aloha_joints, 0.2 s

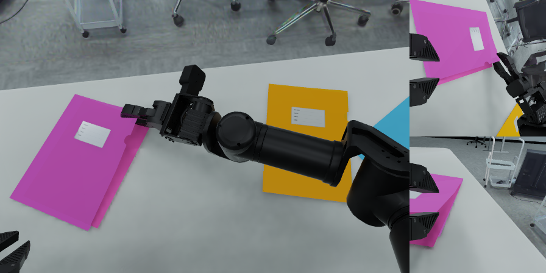R joints -59 -19 81 -81 -139 -3 -26, 549 164 52, 43 69 -58, -14 -58 -80, 31. L joints -7 135 -85 -130 62 -51 -12, 243 358 159, 60 -51 -62, -65 -76 0, 27. Camera 165 12 770, 39 -4 -92, -11 -99 0
[-0.125, 2.362, -1.491, -2.270, 1.085, -0.884, -0.203, 0.25, -1.035, -0.337, 1.419, -1.417, -2.419, -0.048, -0.454, 0.29]

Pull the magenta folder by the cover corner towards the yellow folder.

[-0.125, 2.362, -1.491, -2.270, 1.085, -0.884, -0.203, 0.26, -1.052, -0.338, 1.476, -1.493, -2.252, -0.107, -0.420, 0.20]
